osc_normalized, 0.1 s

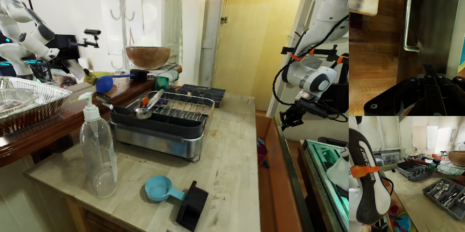R 163 -367 -71, 31 16 -94, 93 16 33, 0. Camera 383 616 387, 36 -82 -45, -91 -42 3

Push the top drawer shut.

[0.064, 0.004, -0.019, 0.058, -0.040, -0.016, 1.00]
